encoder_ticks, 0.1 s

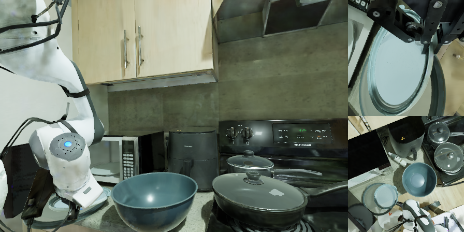R joints 29 5 2 -148 139 161 -58, 418 253 56, 45 52 -73, -55 -48 -68, 12. Camera 0 -291 359, 93 38 2, 38 -93 -3
2375,2105,2071,365,3630,3884,1387,12

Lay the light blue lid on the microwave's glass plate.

2374,2083,2073,358,3606,3898,1419,0
